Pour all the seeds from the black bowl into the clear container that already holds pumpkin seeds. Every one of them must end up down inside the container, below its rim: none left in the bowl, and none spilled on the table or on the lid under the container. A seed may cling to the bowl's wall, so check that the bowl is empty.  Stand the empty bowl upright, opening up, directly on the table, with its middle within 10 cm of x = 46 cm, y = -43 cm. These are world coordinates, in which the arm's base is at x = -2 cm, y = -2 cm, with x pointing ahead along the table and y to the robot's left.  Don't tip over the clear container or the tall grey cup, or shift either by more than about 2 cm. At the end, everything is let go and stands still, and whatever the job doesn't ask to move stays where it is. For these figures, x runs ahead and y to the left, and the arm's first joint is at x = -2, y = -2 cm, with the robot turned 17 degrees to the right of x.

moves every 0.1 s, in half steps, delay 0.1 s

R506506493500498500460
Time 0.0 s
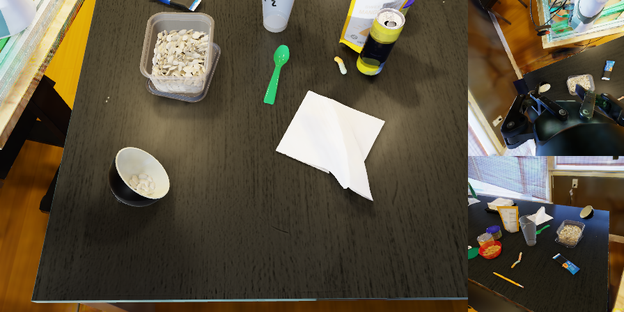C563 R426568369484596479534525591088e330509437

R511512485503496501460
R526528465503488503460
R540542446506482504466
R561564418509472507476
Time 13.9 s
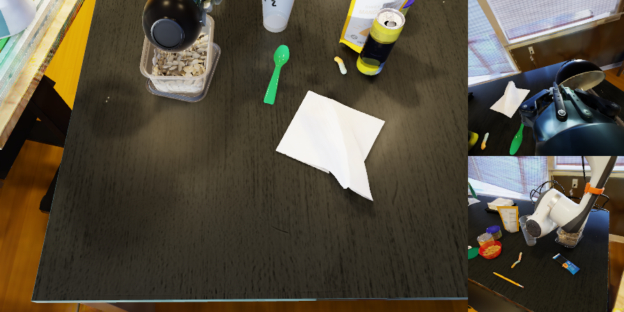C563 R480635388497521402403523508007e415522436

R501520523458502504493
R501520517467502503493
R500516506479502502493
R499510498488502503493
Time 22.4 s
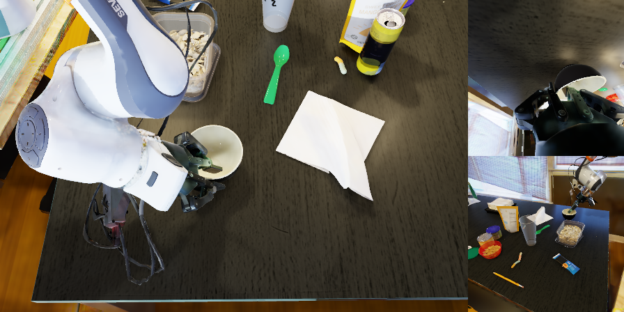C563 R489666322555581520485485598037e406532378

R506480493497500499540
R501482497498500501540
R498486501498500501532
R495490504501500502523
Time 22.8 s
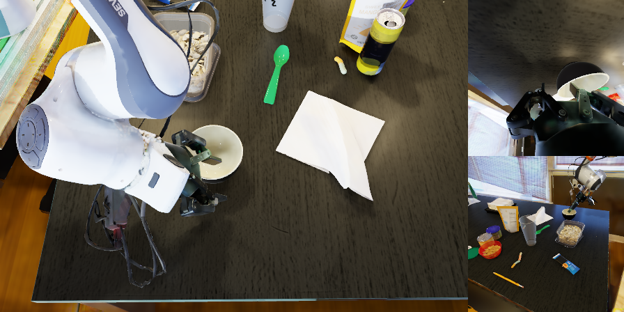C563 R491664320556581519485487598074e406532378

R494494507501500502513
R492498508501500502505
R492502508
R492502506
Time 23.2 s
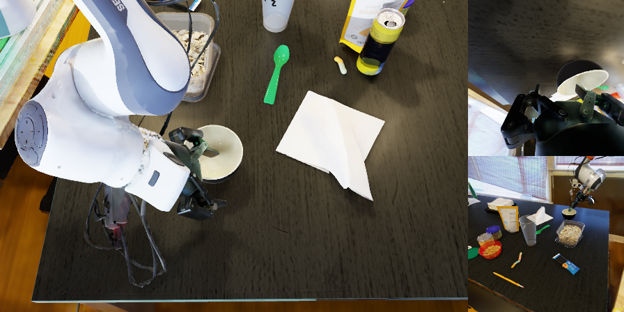C563 R491663321555581519485487598088e405531378

R493502503
R496500502
hold
hold
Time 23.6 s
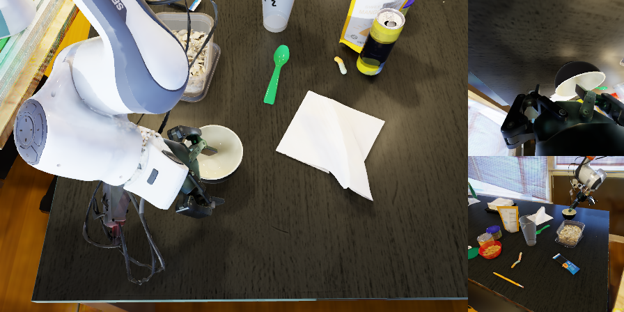C563 R490663322555581520485486598088e405531379

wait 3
R494492496
R490484496
R476458490
R466436491
R457406490
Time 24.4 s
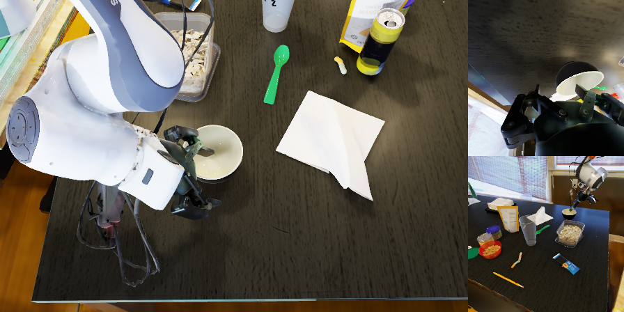C563 R488660319554582518486488598088e403528380

R452384494
R454378498
R460382502506498498500
R468410507506498498500
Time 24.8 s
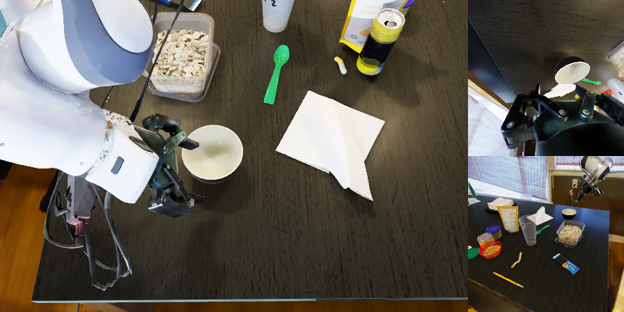C563 R482644316554582517486488598088e397521385

R478436509506496498500
R486468513506496498500
R491488510506496498500
R495498509
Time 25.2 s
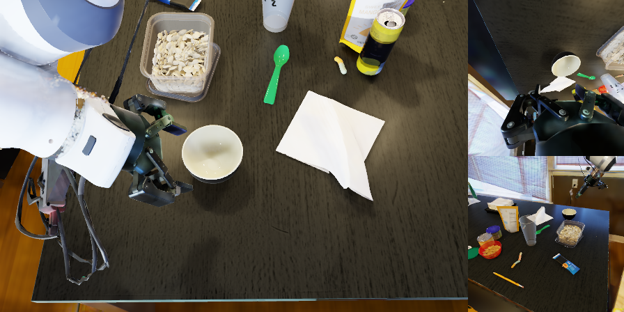C563 R480636317555582517486488598088e393516389

R496500506
R499498503
hold
hold
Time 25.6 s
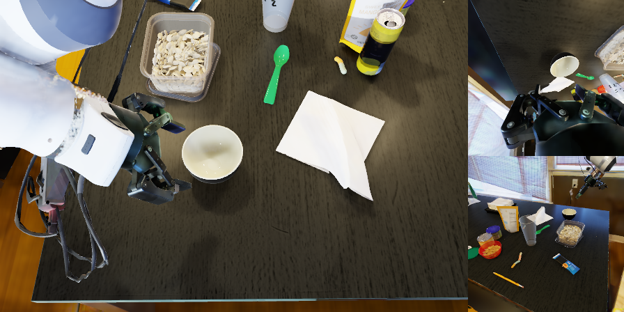C563 R479636318554582519486487598088e393516389

R502496499
R506496498
R508496499
R508498499
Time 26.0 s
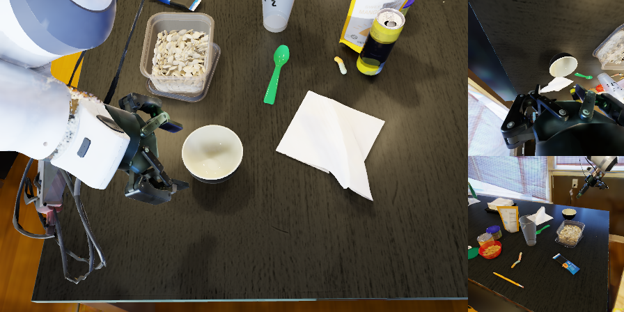C563 R479636317555581520485486598088e392516389

R504500498
hold
R499504498
R499504498
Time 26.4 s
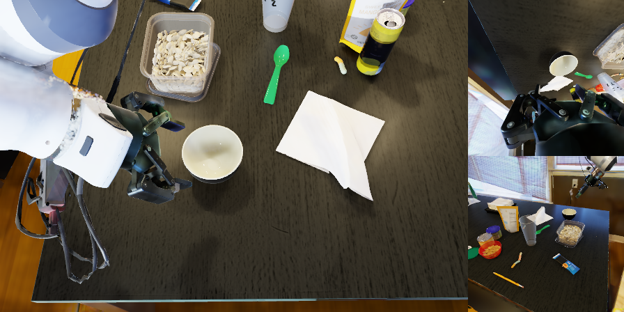C563 R479635317555581520485486598088e392516389

R499504498
R500504500
R500504500
R500504500
R500504500
R500504500
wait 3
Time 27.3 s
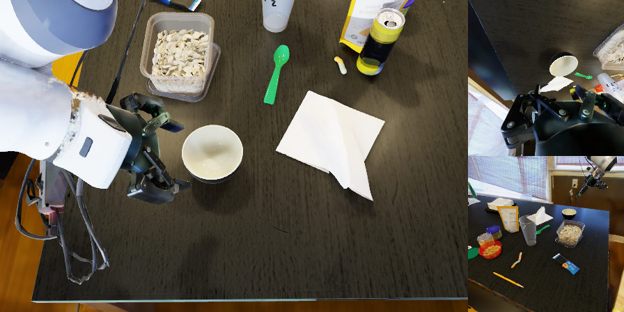C563 R479636317555581520484486598088e392516388

hold
hold
hold
hold
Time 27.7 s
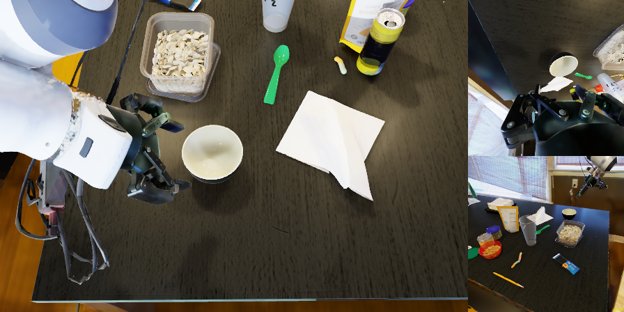C563 R479636318555581520484486598088e392516388

done
